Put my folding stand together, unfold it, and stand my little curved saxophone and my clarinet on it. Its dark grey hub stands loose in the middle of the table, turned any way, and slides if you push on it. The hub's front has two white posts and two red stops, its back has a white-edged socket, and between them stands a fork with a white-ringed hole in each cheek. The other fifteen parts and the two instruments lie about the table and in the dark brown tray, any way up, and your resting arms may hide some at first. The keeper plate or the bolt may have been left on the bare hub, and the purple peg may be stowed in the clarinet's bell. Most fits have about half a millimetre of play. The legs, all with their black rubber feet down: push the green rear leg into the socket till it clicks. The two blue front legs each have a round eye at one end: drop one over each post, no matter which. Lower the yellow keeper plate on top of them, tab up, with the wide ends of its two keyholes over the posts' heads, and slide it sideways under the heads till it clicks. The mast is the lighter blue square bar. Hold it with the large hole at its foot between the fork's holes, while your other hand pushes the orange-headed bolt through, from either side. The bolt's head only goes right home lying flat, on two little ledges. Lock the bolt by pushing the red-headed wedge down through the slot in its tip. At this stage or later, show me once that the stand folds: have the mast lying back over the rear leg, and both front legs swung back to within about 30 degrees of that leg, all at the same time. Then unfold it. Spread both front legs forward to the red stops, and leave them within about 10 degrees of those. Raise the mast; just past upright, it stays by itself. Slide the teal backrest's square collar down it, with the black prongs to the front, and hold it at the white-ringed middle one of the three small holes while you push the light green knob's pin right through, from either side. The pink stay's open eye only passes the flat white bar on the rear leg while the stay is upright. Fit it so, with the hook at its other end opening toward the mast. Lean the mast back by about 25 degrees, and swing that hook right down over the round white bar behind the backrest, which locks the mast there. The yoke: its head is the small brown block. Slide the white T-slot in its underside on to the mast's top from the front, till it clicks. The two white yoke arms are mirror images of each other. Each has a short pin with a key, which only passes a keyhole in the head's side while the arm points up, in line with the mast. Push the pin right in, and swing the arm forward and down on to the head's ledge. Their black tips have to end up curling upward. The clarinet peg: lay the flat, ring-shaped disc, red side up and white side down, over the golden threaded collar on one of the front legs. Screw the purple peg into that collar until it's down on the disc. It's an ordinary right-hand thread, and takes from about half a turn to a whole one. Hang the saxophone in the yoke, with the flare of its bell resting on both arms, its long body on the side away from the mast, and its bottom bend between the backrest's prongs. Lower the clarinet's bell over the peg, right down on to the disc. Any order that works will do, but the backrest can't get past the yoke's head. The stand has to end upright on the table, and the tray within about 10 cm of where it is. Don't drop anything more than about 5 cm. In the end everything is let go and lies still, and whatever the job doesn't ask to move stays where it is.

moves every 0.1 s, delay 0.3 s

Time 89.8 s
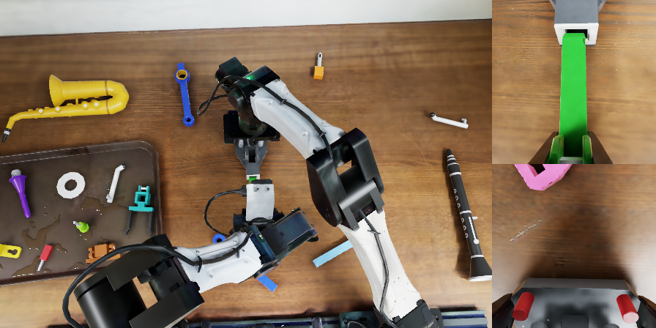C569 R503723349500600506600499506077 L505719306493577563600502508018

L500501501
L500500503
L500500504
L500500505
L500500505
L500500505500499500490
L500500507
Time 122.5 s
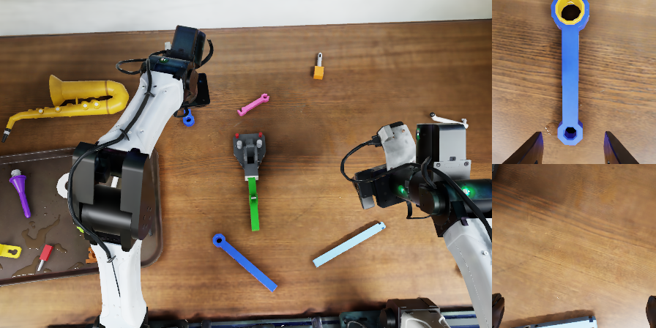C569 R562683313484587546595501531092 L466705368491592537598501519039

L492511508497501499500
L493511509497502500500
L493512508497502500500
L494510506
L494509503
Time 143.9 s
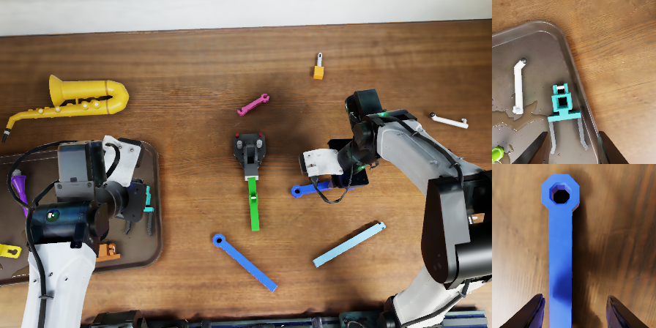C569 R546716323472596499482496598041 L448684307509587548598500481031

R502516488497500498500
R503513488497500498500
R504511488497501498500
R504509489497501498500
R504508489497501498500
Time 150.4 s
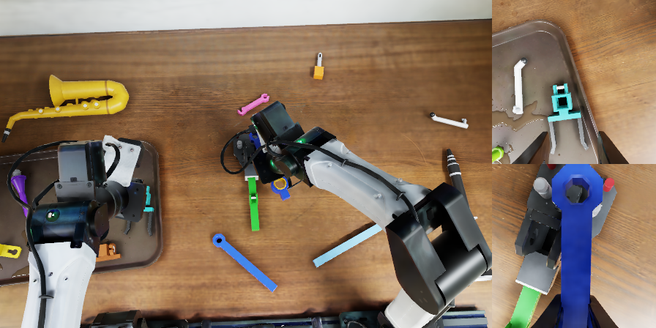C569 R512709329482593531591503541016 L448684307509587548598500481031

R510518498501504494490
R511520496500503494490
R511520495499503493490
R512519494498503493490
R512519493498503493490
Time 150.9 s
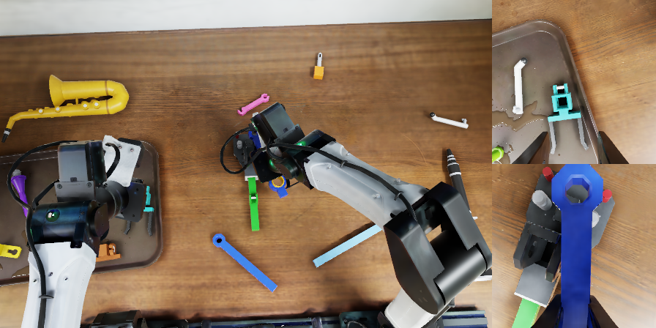C569 R511709331481592535592504540016 L448684307509587548598500481031

R512519493498503493490
R512519493498503493490
R512519493498503493490
R512519493498503493490
R512519493498503493490
R512519493498503493490
R512519493498503493490
R512519493498503493490
R512519493498503493490
R512519493498503493490
R500500500500500500490
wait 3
R502496500
R502492500
R506491498499501496490
R510490497499502493490
R509494500501503494490
R507499503503503495490
R506504504503502495490
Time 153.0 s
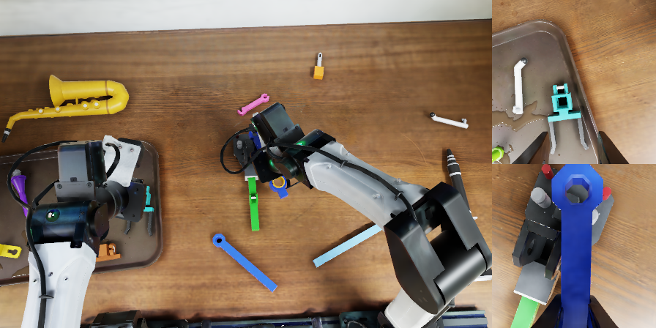C569 R512709330482593533592503540016 L448684307509587548598500481031

R507508502502502495490
R507511502502502495490
R507511502502502495490
R508513500501502495490
R509516498501502495490
R509519497500502495490
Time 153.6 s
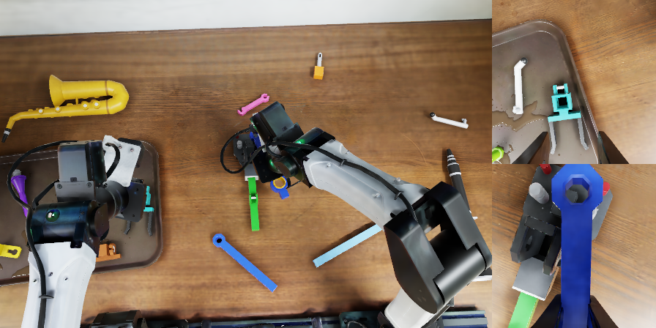C569 R512709330483593533592502540016 L448684307509587548598500481031

R510521495499502494490
R511521494498502494490
R511520493498502493490
R511520493497502493490
R511520493497502493490
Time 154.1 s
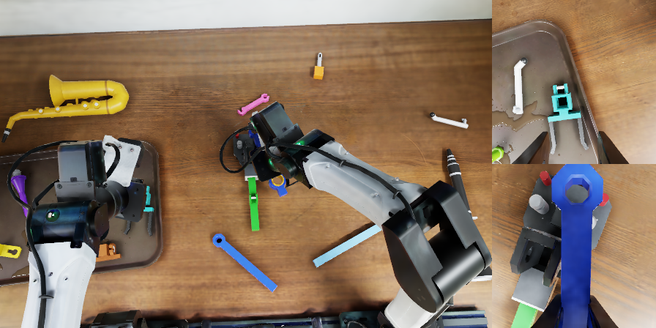C569 R511709331482592536592502540016 L448684307509587548598500481031

R511520493497502493490
R511520493497502493490
R511520493497502493490
R511520493497502493490
R511520492497502493490
R511520493497502493490
R511520493497502493490
R511520493497502493490
R511520493497502493490
R500500500500500500490
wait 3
R501497500
R502493500
R502489500
R501485501
R503486501501501498490
R505487501501502497490
R505488503502502498490
R506489503503502497490
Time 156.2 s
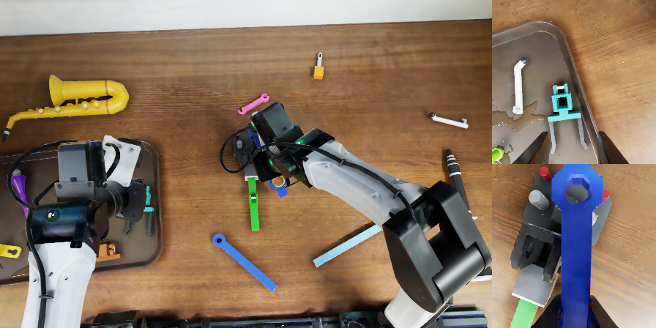C569 R512709330483592534592502540016 L448684307509587548598500481031

R507489502503502496490
R507489502503502496490
R504488506504502498490
R503487507505502499490
R502487508505502499490
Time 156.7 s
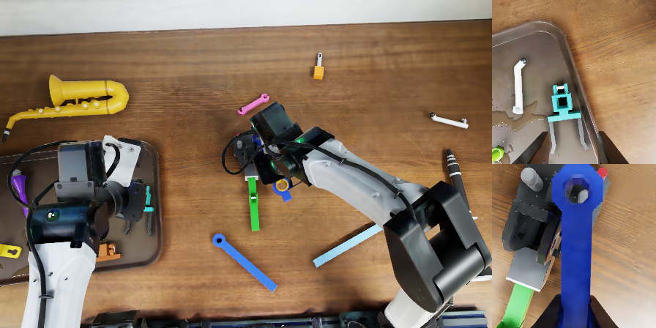C569 R514710328486595530592501540016 L448684307509587548598500481031

R502487508505502499490
R502487508506502499490
R502487508505502499490
R501488506505502500490
R499489505504501500490
R499491502
R498494501
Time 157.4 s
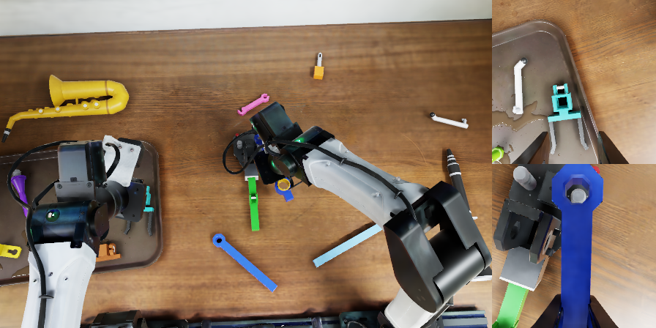C569 R515709329489594531592498539016 L448684307509587548598500481031

R499497500
hold
hold
hold
R501506500
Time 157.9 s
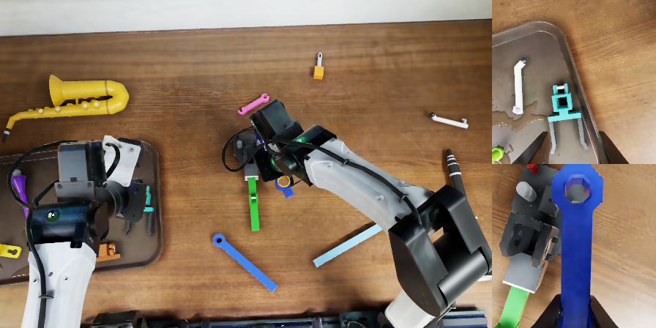C569 R515707330489593534592497538016 L448684307509587548598500481031

R502511501499501500490
R502512500
R502516499
R503520498
R504523496496500499490
R505527494495500498490
R506531492494500498490
R506534491493500498490
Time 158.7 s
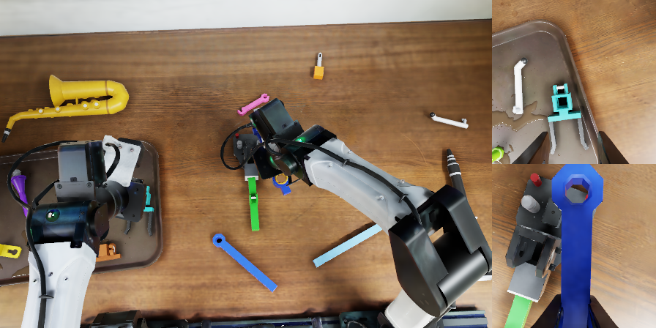C569 R513706331487592537593498538016 L448684307509587548598500481031

R507534490492500497490
R507532489492500497490
R506528490493500498490
R506527490493500498490
R506527490493500498490
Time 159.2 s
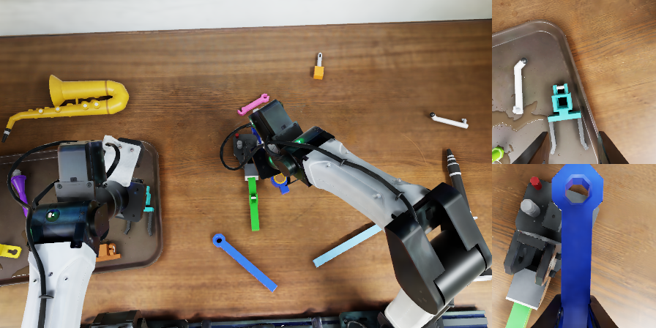C569 R513707332486592538593498538016 L448684307509587548598500481031

R506527490493500498490
R505522491494500498490
R503512495497500499490
R502503499
hold
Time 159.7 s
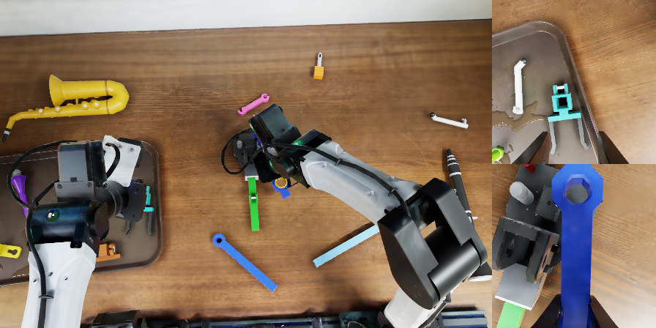C569 R514712330488593534593498538016 L448684307509587548598500481031

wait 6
R499501501
R499503502
R499505501499500499490
R500507500
R500506500
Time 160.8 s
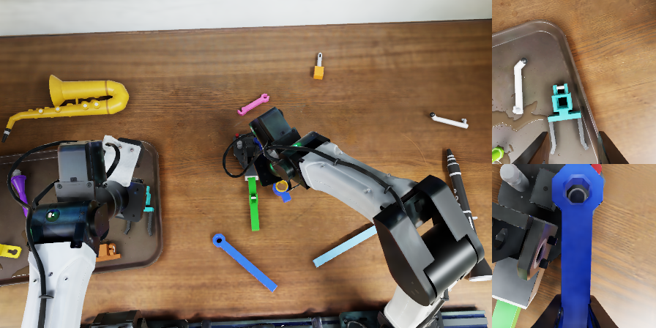C569 R514714329488594533593499538016 L448684307509587548598500481031

R500502501
hold
hold
R500505500
R501509500
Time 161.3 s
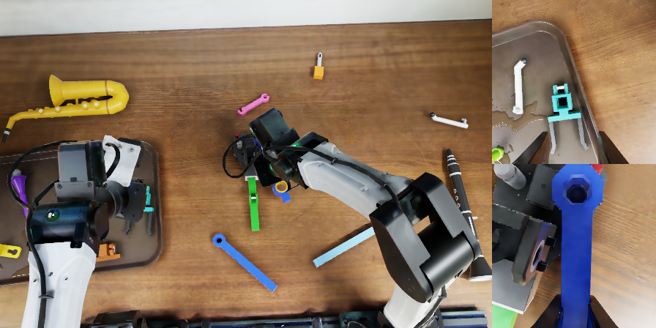C569 R514716329489594532593498538016 L448684307509587548598500481031

R501509499
R502511499
R501513498
R501511498
R501510499500500500490
R501511499
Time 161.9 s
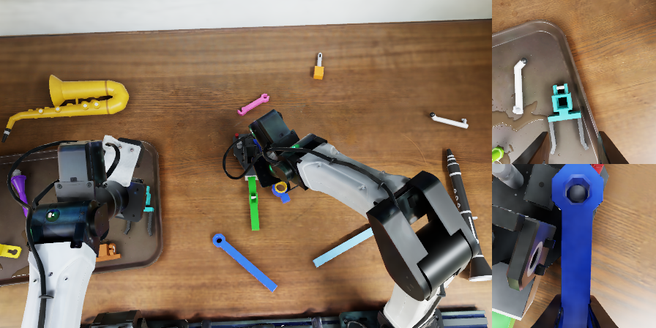C569 R514718330488594532593499538016 L448684307509587548598500481031

R501511498
R501507498
R501506498
R501506498
R501506498
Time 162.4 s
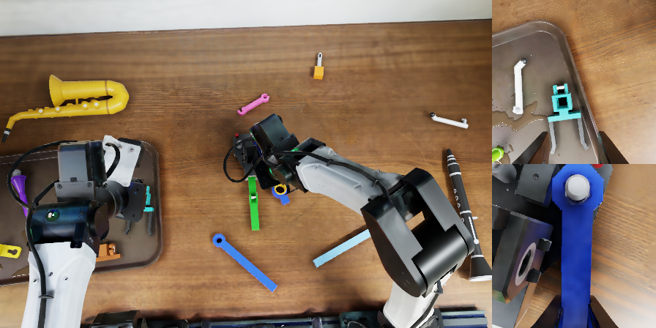C569 R514721330488594533593499538016 L448684307509587548598500481031

R501506498
R501506498
R502506498
R502505498
R502505498
R501505498
R501505498
R502504498
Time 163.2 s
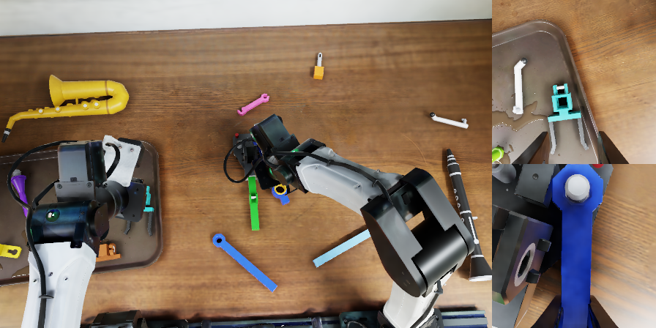C569 R514721330488594533593499538016 L448684307509587548598500481031

R502504498
R502504498
R502504498
R501503498
R501503498
R502504498
R502504498
R502503499
R502502500500500499490
R501502500500500499514
R502502500500500499513
R502501500500500499509
R501495501
R501496500
R501496501
R501496501
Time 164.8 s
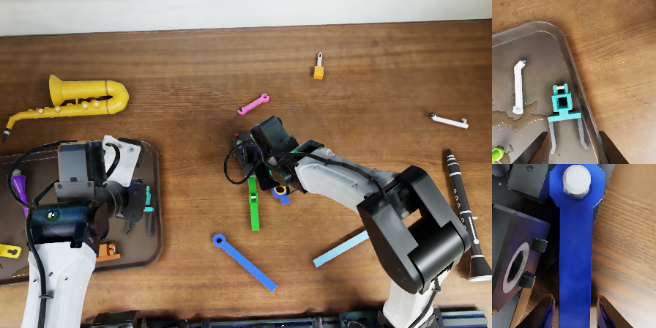C569 R514723330488594533593499537028 L448684307509587548598500481031

R501496501
R500496501
R500496501
R500496501
R500496501
R500496501
R500496501
R500496501
R500496501
R499496501
R499497501
R498497501
R498497501
R498498501
hold
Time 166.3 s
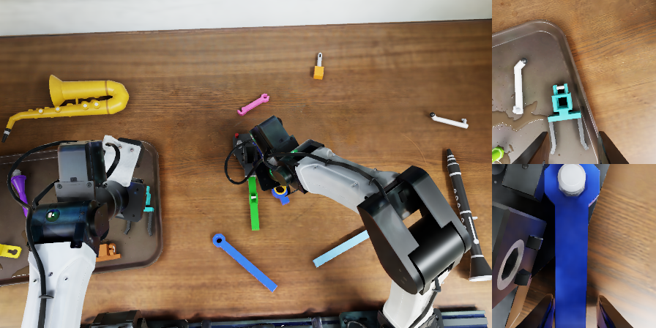C569 R515722330489594533593498537028 L448684307509587548598500481031

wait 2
R501491496500500500500
R504482491500500499500
R504472489
R503468489
R499470479500496499512
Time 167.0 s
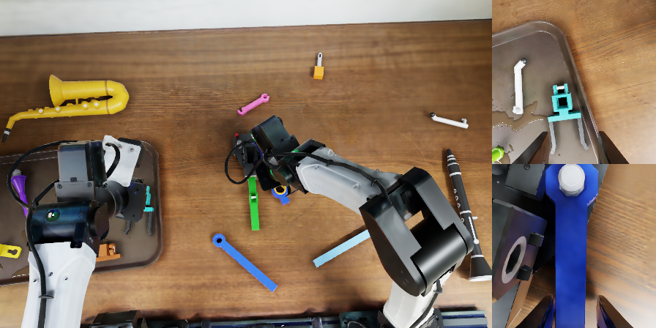C569 R515721329489594532593498537028 L448684307509587548598500481031

R494471469499491500512
R488477462499488501506
R487485458498488500500
R488494458496489500500
R487499457495490500500
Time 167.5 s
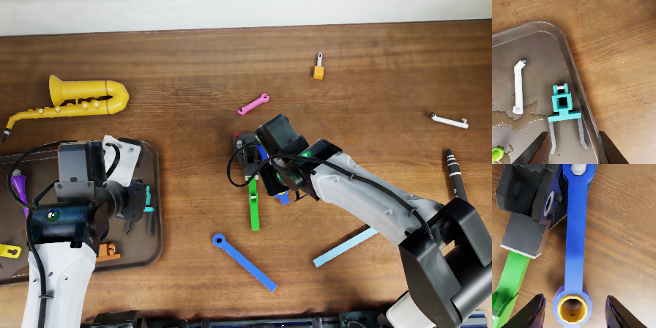C569 R517707321489594532591497541040 L448684307509587548598500481031

R487500456496490500500
R487501458496491500500
R487503457496492500500
R487505456495493500500
R488507458495494500500
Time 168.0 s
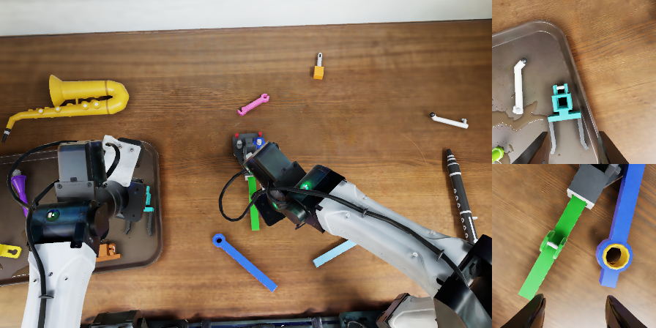C569 R513702305484595529583497555040 L448684307509587548598500481031

R488510460495494500500
R488512462495494500500
R489513465496494500500
R490511471496496501500
R490512478496496501500
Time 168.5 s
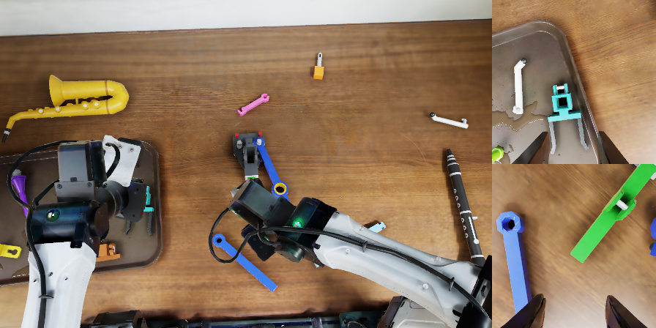C569 R508702290481595524575498566040 L448684307509587548598500481031

R491513483497497501500
R492514485497497500500
R495514486496497499500
R495515487496497499500
R495516487496497499500
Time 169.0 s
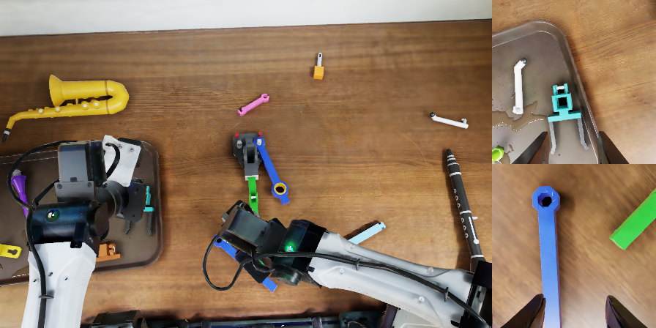C569 R504705281479595521570500572040 L448684307509587548598500481031

R496517487496497498500
R496518487496497498500
R497517489496497497500
R499515490496498497500
R499513492496499497500
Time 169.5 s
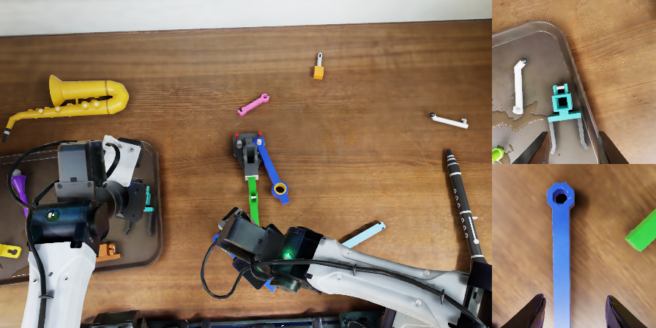C569 R503706279477595520567501574040 L448684307509587548598500481031

R499512493497499497500
R499512493497499498500
R499512493497499498500
R500509494497499498500
R500506496
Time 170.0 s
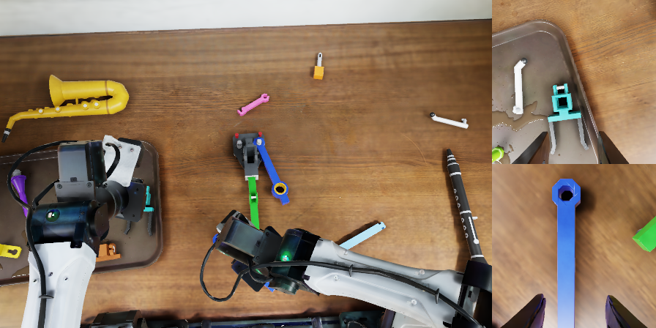C569 R502708278477595519566501575040 L448684307509587548598500481031

R500503498
hold
hold
hold
R498509501
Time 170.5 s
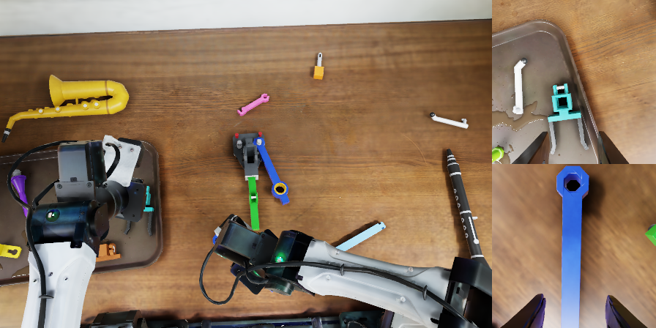C569 R502710276479596516565502576040 L448684307509587548598500481031

R496517502501501499500
R498517501
R499516501
R497512503
R497512503
R499511503
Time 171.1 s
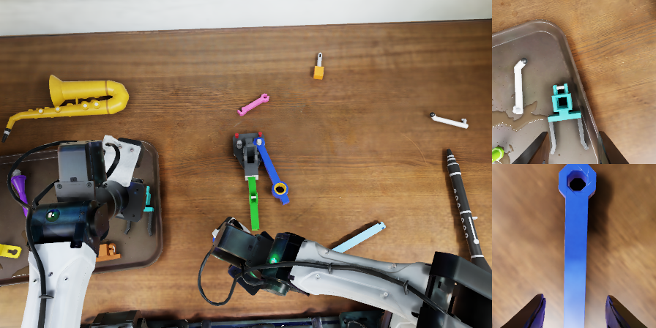C569 R501715276479596516565502576040 L448684307509587548598500481031

R500509503
R500507504
R500507504
R500508504
R501508504
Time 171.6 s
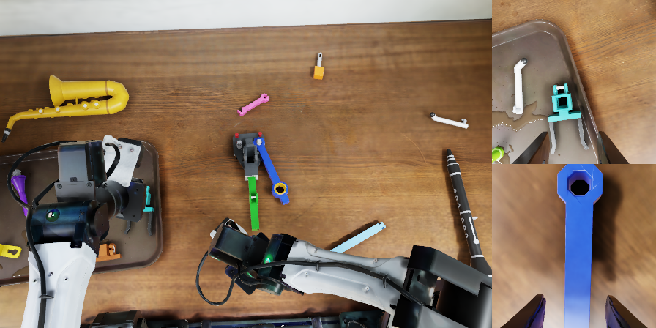C569 R499720277479596516565502576040 L448684307509587548598500481031

R502505504
R502502504
R501500504
R501500503
R501500503
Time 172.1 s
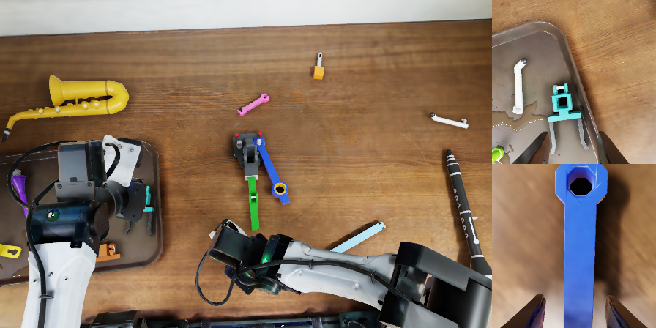C569 R499722277479596516565502576040 L448684307509587548598500481031

R501500503
R501500502
R501500502
R501500502
R500500502
R500500502
R500500502
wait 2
R500499501500500499468
R500499501500500499468
R499499501500500500485
R499499501500500500492
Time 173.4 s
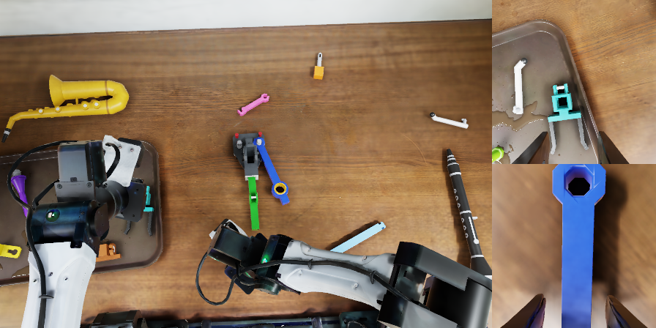C569 R499723277479596516566501576031 L448684307509587548598500481031

R499499501500500500492
R499499501500500500492
hold
hold
R499499501
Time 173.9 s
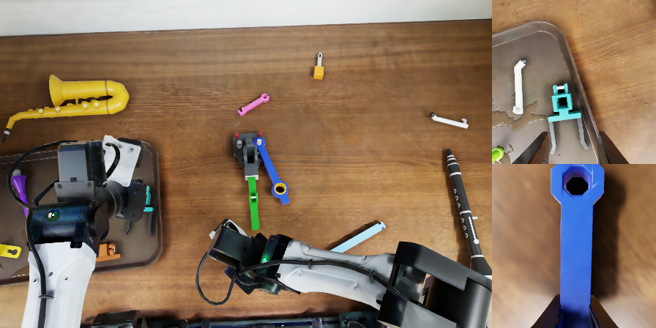C569 R499723277480597516566501576016 L448684307509587548598500481031

R499499501
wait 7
R500493500
R501488500
R499482501
R497477502
R495466505502500504490
R493459508502500505490
R490449513503502506490
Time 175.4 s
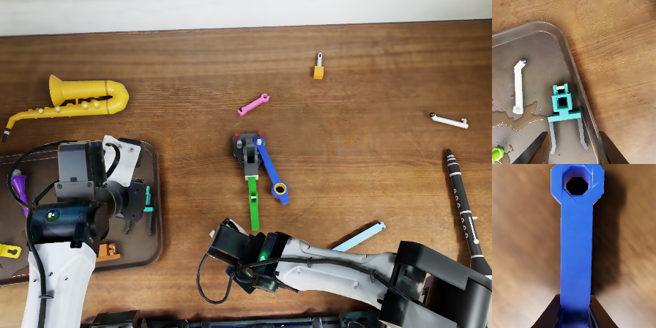C569 R501721277484598515566499575016 L448684307509587548598500481031

R489444516503503505490
R486441520503510505490
R484441523504516505490
R484446527504521505490
R486454530504525504490
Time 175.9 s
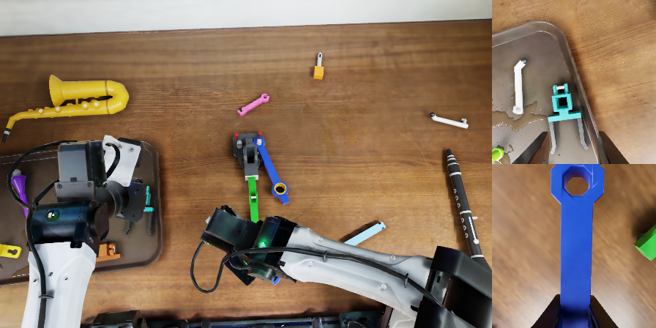C569 R500706281485598515568499574016 L448684307509587548598500481031

R488466532503527502490
R490473533502528501490
R491478535503528502490
R492481537503528502490
R495488537503528502490
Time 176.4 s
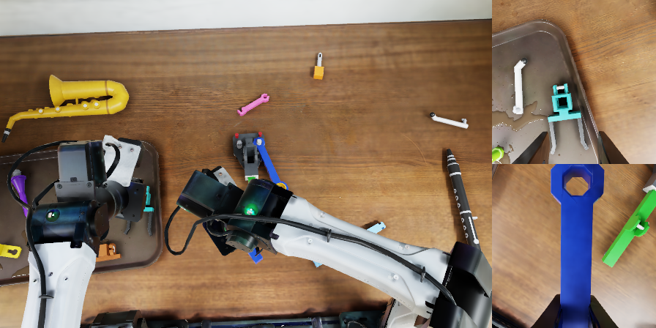C569 R494686291488597522584498555016 L448684307509587548598500481031

R496493537504528502490
R498501536504528501490
R499505535504527501490
R501513535504527501490
R503518534505527502490
